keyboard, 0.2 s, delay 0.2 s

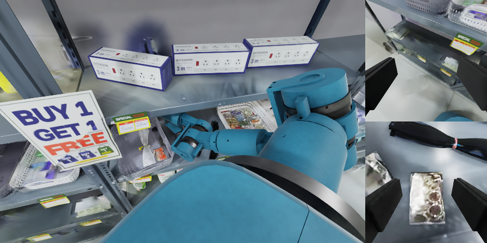R 16 732 643, 55 84 0, 1 0 -100, 60. L -563 655 37, -59 62 52, 66 0 75, 72. Base. Head -49 46. Camera 772, 0 72 69, 100 0 0

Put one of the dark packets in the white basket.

R> f2
